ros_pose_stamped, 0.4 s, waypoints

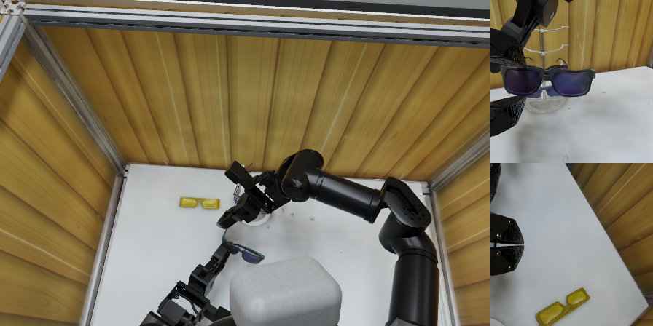R 381 127 170, -16 63 -75, 86 -29 -43, 0. L 305 96 169, 76 -50 -42, -38 18 -91, 38. Camera 41 60 1270, 45 -1 -89, 2 -100 1
right_pose: {position: {x: 0.3813, y: 0.1271, z: 0.1696}, orientation: {x: -0.796, y: -0.494, z: -0.104, w: 0.334}}
right_gripper: {position: 0.0000}
left_pose: {position: {x: 0.3050, y: 0.0965, z: 0.1686}, orientation: {x: -0.423, y: 0.729, z: -0.480, w: 0.242}}
left_gripper: {position: 0.0377}

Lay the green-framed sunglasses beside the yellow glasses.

right_pose: {position: {x: 0.3578, y: 0.0920, z: 0.1666}, orientation: {x: -0.796, y: -0.494, z: -0.102, w: 0.334}}
left_pose: {position: {x: 0.3248, y: 0.1322, z: 0.1721}, orientation: {x: -0.422, y: 0.728, z: -0.482, w: 0.243}}
left_gripper: {position: 0.0271}
